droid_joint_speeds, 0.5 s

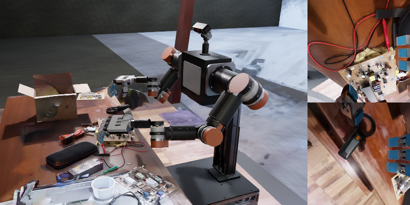R joints 128 -86 30 99 -54 -108 -116, 518 -432 108, 0 0 -100, -32 95 0, 82, tips -101 -51 144, -127 -151 145, -99 -168 142, -70 -181 139. L joints -129 -84 -73 57 -80 -35 -141, 655 132 97, -37 -33 -87, 93 -18 -33, 124, tips -103 41 146, -145 186 137, -116 205 135, -85 217 135. Torso joints 493. Base. Head 0 40. Camera 1058 1641 838, -34 -87 -34, -93 37 0

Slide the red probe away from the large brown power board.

[0.00, 0.00, 0.00, 0.00, 0.00, 0.00, 0.00, 0.41, 0.000, 0.000, 0.000, 0.000, 0.000, 0.000, 0.000, 0.000, 0.000, 0.000, 0.000, 0.000, 0.01, -0.02, -0.01, -0.02, -0.03, 0.01, 0.06, 0.14, 0.000, 0.000, 0.000, 0.000, 0.000, 0.000, 0.000, 0.000, 0.000, 0.000, 0.000, 0.000, 0.000, 0.000, 0.000, 0.000, 0.00, 0.00]
